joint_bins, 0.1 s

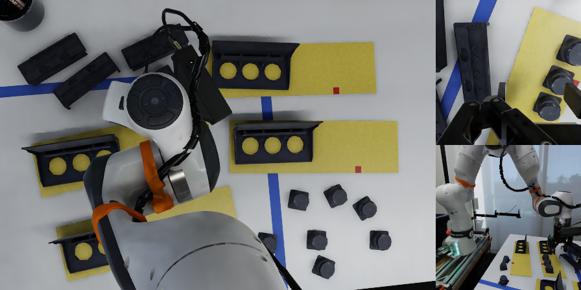R joints 9 28 2 -125 -3 156 -102, 558 115 101, 5 3 -100, -91 -41 -6, 70. Camera 458 72 966, 5 -7 -100, -11 -99 6

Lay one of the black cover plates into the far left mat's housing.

133 138 128 144 127 125 133 204
